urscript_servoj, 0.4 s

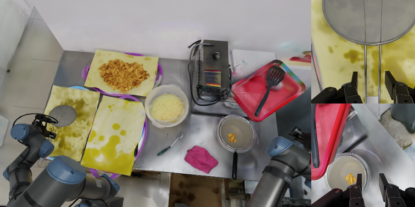R joints -120 -86 -93 -70 100 8, 429 -629 401, 40 -3 -92, -56 -80 -21, 27. L joints -31 -99 -126 -37 81 70, 395 605 79, 20 5 -98, -20 -97 -10, 42. Camera 164 -45 1307, 37 4 -93, 10 -100 0
servoj([-2.0937, -1.4945, -1.6270, -1.2169, 1.7405, 0.1419]) # right
rq_move(177) # right
servoj([-0.5491, -1.7195, -2.1944, -0.6407, 1.4211, 1.2173]) # left
rq_move(133) # left

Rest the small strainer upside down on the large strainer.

rq_move(178) # right
servoj([-0.5529, -1.7520, -2.2036, -0.6035, 1.4240, 1.2130]) # left
